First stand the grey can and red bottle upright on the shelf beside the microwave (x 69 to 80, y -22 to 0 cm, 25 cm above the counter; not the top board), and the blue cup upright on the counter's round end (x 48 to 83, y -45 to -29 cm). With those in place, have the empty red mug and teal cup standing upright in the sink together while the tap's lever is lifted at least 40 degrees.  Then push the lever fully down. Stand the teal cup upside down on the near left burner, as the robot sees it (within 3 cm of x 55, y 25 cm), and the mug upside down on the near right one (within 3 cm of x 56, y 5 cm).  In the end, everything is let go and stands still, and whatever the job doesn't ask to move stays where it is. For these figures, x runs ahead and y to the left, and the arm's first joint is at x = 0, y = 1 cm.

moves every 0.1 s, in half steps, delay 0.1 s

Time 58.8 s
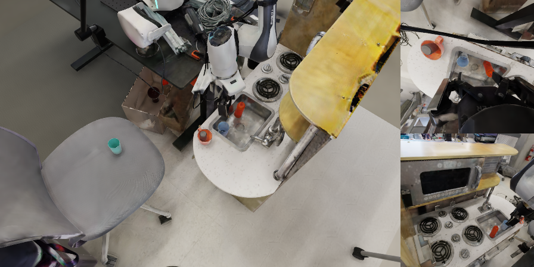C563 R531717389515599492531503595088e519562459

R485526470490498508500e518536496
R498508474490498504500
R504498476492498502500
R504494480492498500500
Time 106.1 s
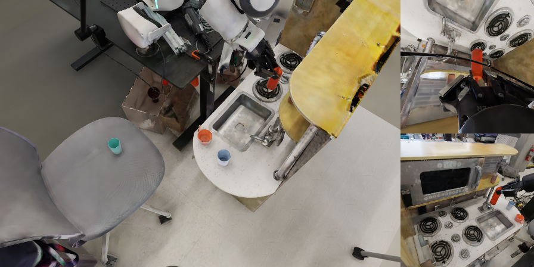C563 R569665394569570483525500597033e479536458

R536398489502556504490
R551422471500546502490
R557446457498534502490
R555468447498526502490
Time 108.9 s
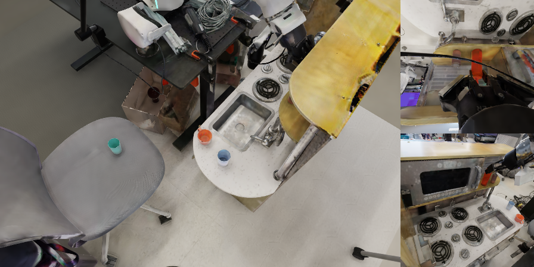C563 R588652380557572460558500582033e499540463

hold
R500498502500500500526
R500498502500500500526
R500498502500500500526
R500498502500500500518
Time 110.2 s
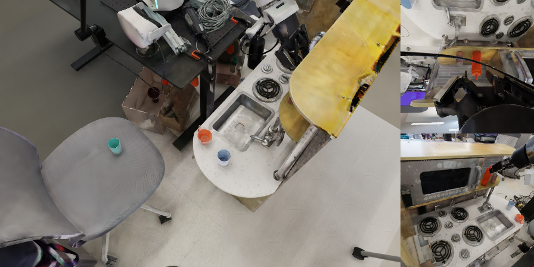C563 R581647384555573459558501581058e494534467

R433512555
R439510541502498496500
R445506529502498498500
R450504523502498500500e479478530
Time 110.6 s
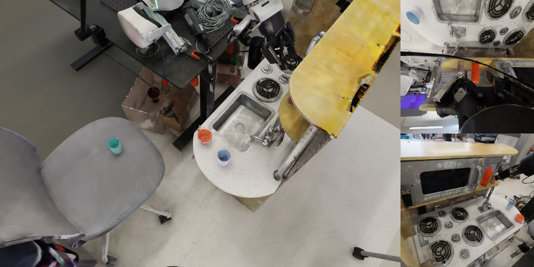C563 R572651390554575461558500581058e491531471

R458504521e482480526
R466502523502498498500
R472502524
R474500520502498498500
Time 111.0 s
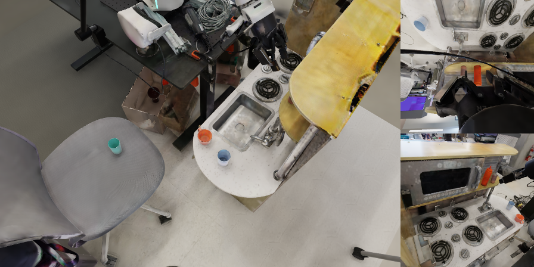C563 R567653390552577462559501581058e490530472

R472500518
R472500516
R476498518502498498500
R482494516
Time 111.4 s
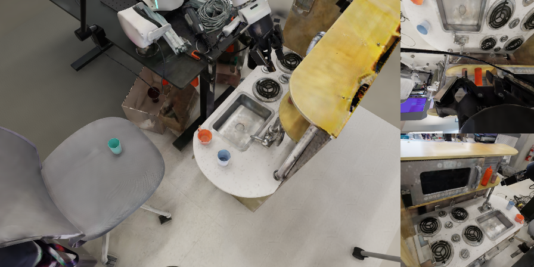C563 R564655391550578463559501581058e489529472

R488492516
R490490518
R490492520
R490492520
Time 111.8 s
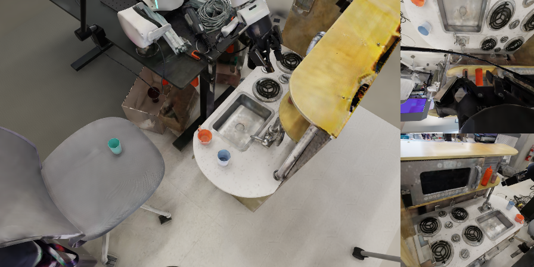C563 R563655391550578463559500581058e489529472

R492492516
R494492510
R498494506
hold
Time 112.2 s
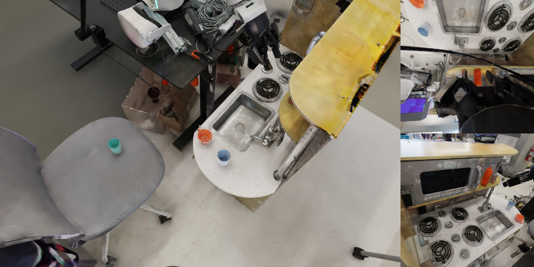C563 R562654393551578464558500581058e487528474

hold
R504502498
R502504496
R502504496
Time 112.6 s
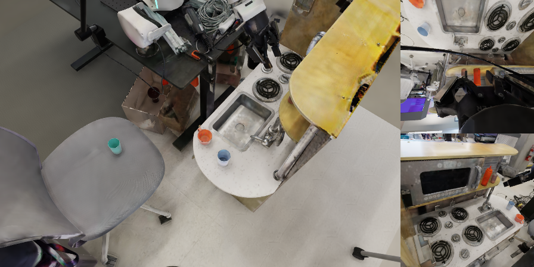C563 R562653393552577464558499582058e487527475

R502504496
R502504496
R502504496
R502504496
R502504496
R502504496
R502504496
R502502496
R502502496
R502500496
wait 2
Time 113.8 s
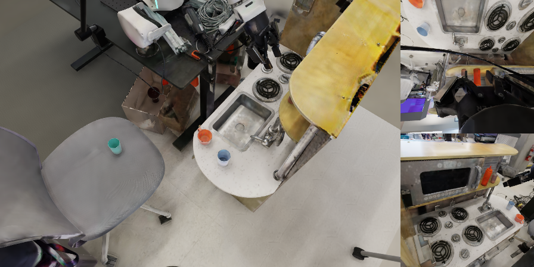C563 R562654393552577464558499582058e487528474

hold
R498502496e500500498
R498506488e502504494
R496514476502500498500e506510486
R497524460504502496500e510516476
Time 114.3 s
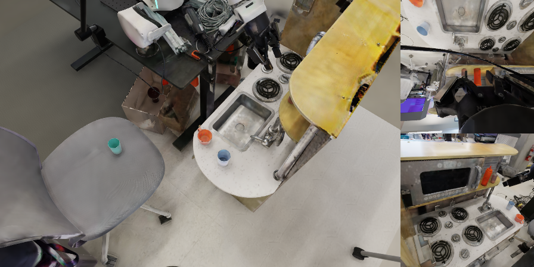C563 R562654392552577464558499582058e487528473

R497534448506502494500e515524466
R497546440508500494500e521532456
R495558434510500496500e527540450
R491570430512498498500e533548447
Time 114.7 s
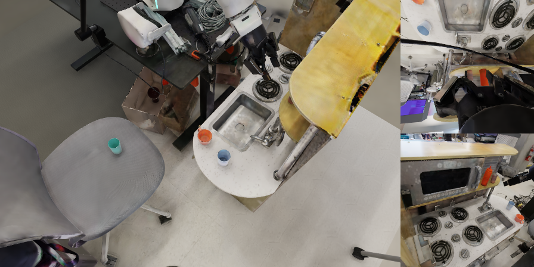C563 R560658384554577466558496581058e489531469

R487582430514498500500e539554445
R481592434518498504500e543562443
R473602438520496508500e545566445
R465610445522496514500e547572447
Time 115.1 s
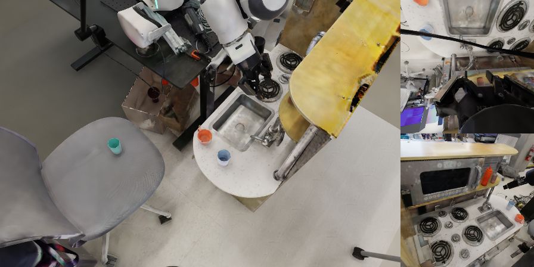C563 R556669374554580472557490582058e493538461

R455616451524496520500e549576451
R443618461526496524500e551578455
R431618469527496530500e551580461
R418614475527496536500e551580467
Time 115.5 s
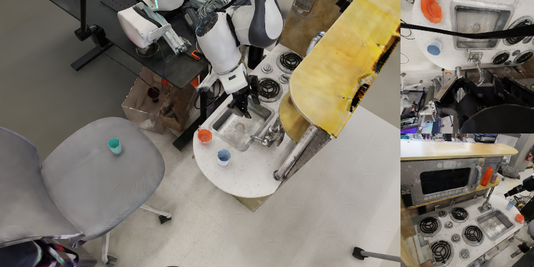C563 R547687368545588484556486582058e498548454

R408606478525498540500e549578471
R402596482523498542500e546576477
R398584486521500544500e544572483
R396572486519502546500e542568487
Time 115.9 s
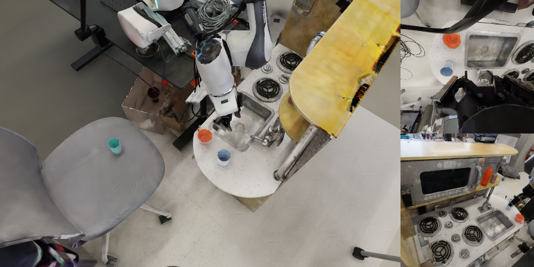C563 R531703365525597497556488582058e504559449

R400556486515502544500e538562491
R408542486513502542500e532554495
R422530489509502536500e528546496
R438518491507504530500e522536498
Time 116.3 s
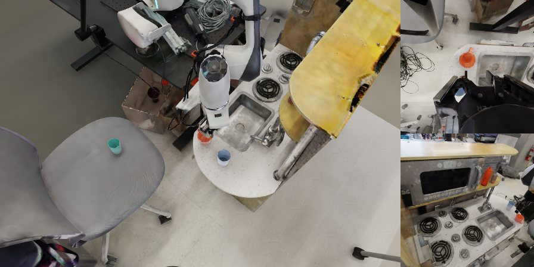C563 R515712364502600505558495581058e509567447

R460508493506504520500e516524500
R480500496504504512500e512514502
R492496498504502504500
R498494500
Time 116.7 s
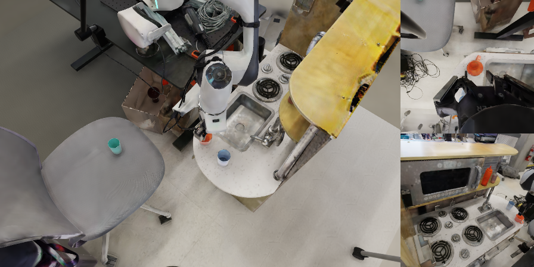C563 R509715363492599506559500581058e511571447

R498492502
R498492504
R498494504
R500494502
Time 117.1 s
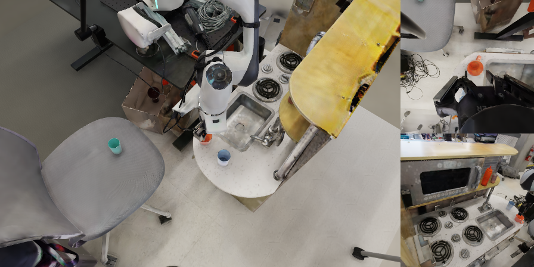C563 R509714363492599506559500581058e511571447

R502496502
R502496502
hold
hold
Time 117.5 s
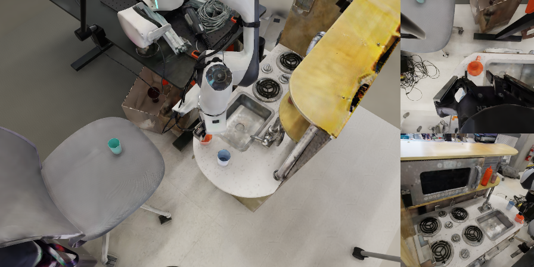C563 R509714363491599508559499581058e511571447

hold
hold
hold
R500502500500512500519
R502504500500522500519
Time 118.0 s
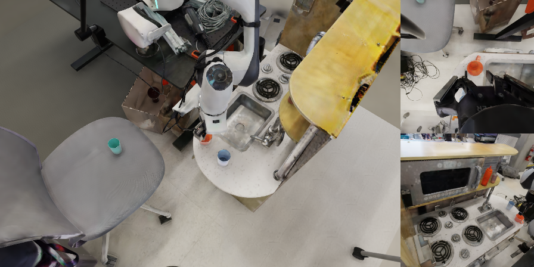C563 R509714363491599508560499580060e511571447

R502510500500522500517
R504516498500518500507
R504522498500512500500
R504526496498510498500
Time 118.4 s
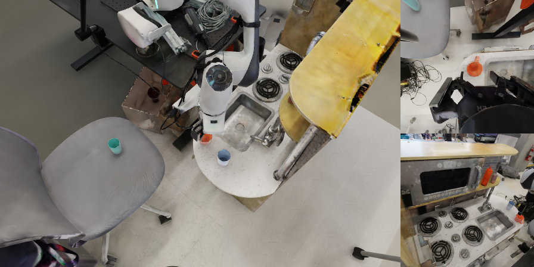C563 R508714364491599509567499574078e511571447

R504528496498510498500
R506528494498510498500
R506528492498510498500
R506528492498508498500
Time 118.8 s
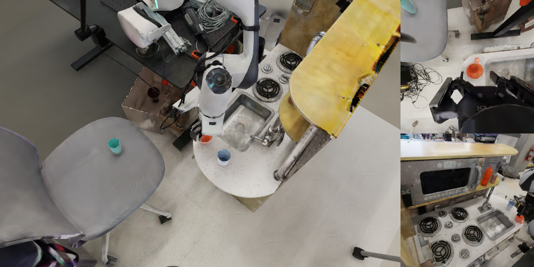C563 R508717364491599510570500571078e512573446

R506528492498504498500
R506528492
R506528492
R506528492
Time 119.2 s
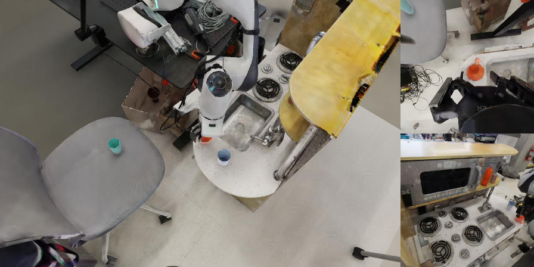C563 R508720364490599510571500570078e512576446

R506530492496502496500
R506530492496502494500
R506530492496502494500
R508532490496502494500
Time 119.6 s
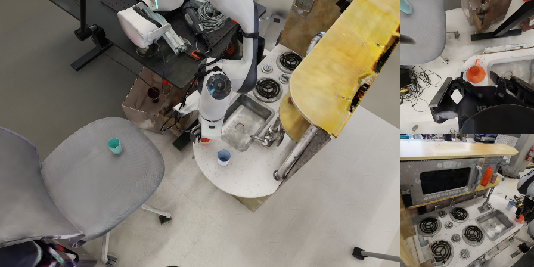C563 R507722365490599511571500570078e512578445

R508532488494502494500
R508526486494502494500
R508520486494502494500
R508514486494502494500
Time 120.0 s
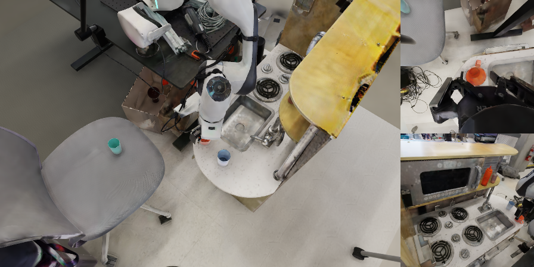C563 R507725366489599511571500570078e513580445

R508512486494502494500
R508510486494502494500
R506510490496502494500
R504508494
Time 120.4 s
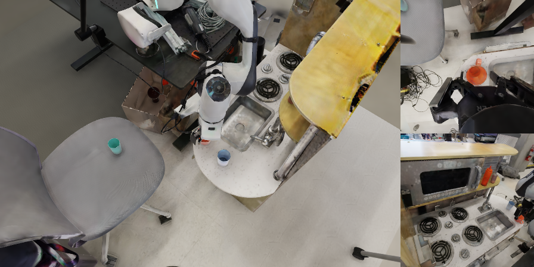C563 R508726364491599510572500569078e512581445

R502504496
hold
hold
hold
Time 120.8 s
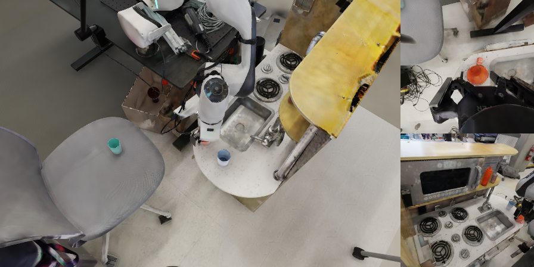C563 R508727364492599509573500569078e512581444

hold
hold
hold
R498500502500500500460
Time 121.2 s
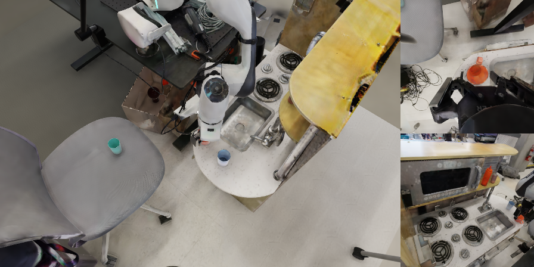C563 R508727364493599509572499569078e512581444

R500500502500500500460
R498500502500500500460
R498500502500500500460
R498500502500500500460
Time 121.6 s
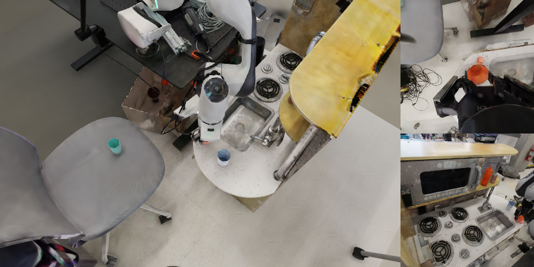C563 R508727363493599509572499569059e512581444

R498500502500500500460
R498500502500500502460
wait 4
R500484504500504502490
R500468506500510500490
R506458516500522500490
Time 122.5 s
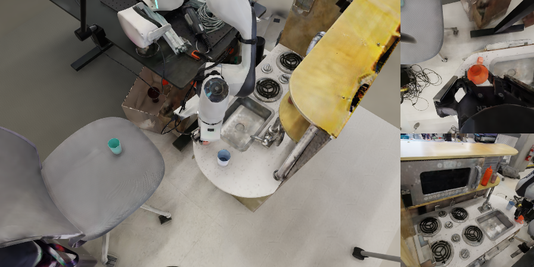C563 R508727363493599509572499569059e512581444

R510450526502532500490
R517454542502544500490
R523460554504550500490
R527470564504554500490
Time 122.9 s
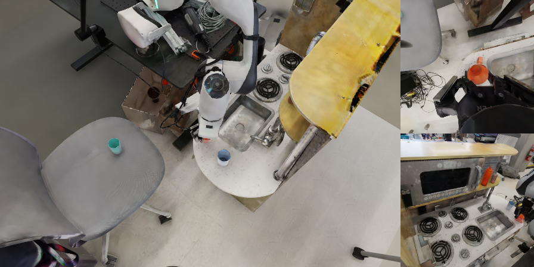C563 R510724365494599508581500558059e513579446

R527478568504556500490
R527482570504558500490
R527484568504558500490
R529484565502558500490
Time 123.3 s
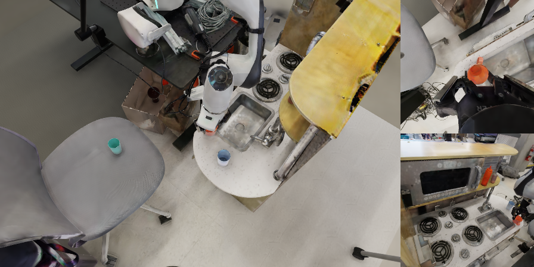C563 R514724373496599510594500535059e517576450

R531482563502558500490
R539482561500558500490
R547482559500558500490
R561480559500558500490
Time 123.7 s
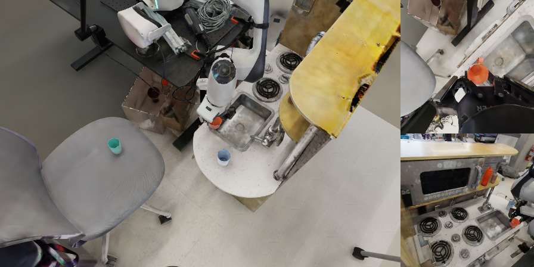C563 R519724381499599512600500508059e521574454

R571480559500558500490
R581480553500552500490
R587480548500548500490
R587480540500542500490
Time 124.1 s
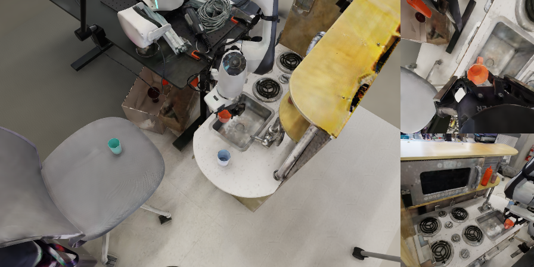C563 R530725389502599511598500482059e526573460

R587482534500538498490
R589484530500536498490
R596486524502534498490
R572488513502526498490
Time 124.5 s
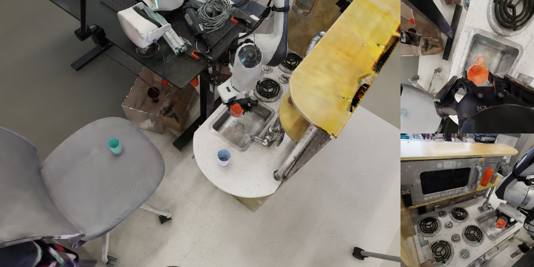C563 R543724394504599510594500465059e530573465

R556518509502520498490
R542548507504516498490
R534570505504516500490
R528566500502512500490
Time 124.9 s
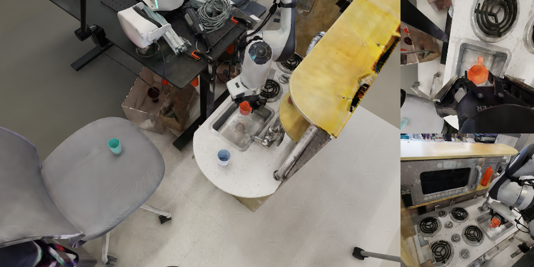C563 R551726397505599510590499457059e532575468

R522566494502508500490
R518556490500506498490
R516548488500506498490
R516540486500506496490
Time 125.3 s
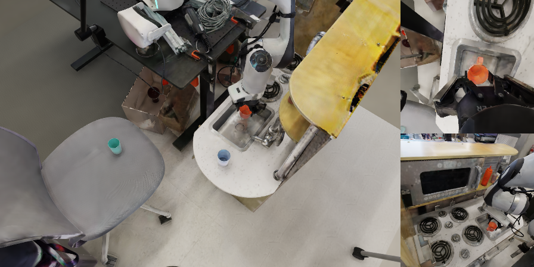C563 R552735398504599510590501456059e534582467

R516534488500506496490
R516528488502506496490
R516526490502504496490
R516524490
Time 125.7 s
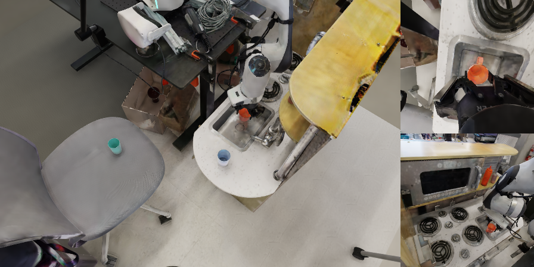C563 R552739398504599510589501455059e534587466

R516524492
R516522492
R516516492
R516510492
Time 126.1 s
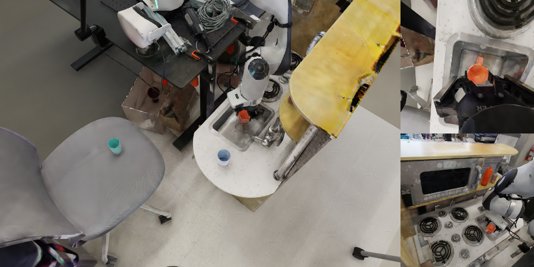C563 R552742397504599510589501455059e534589465

R514506492
R514504494500506496490
R512502494
R508502496
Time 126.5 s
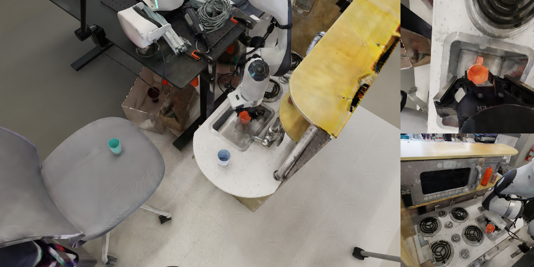C563 R553743397505599510589500454059e534590464

R504502498
hold
hold
hold
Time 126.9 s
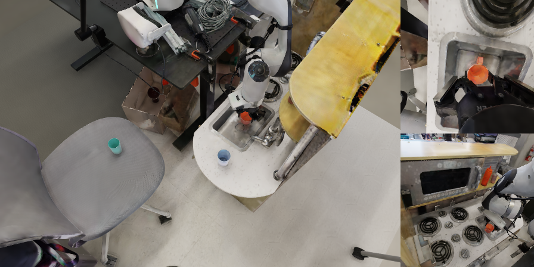C563 R554743396506599510588499453059e533590464

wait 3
R498498500500500502521
R498498500500500502521
R498498500500498502521
R498496502500498502514
